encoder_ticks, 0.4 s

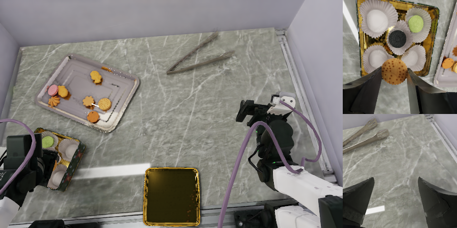R joints 3 77 12 54 13 7, 344 -317 118, 97 -16 -18, -18 -98 -8, 83. L joints -2 55 36 -48 -28 -71, 206 346 105, 36 46 -81, 92 -32 23, 47. Camera 47 -30 790, 39 -1 -92, -7 -100 -2
2079,2919,2183,2659,2201,2128,83,2025,2677,2459,1501,1726,1240,47

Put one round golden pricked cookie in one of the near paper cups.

2079,2919,2183,2659,2201,2128,83,2018,2666,2433,1495,1689,1203,1
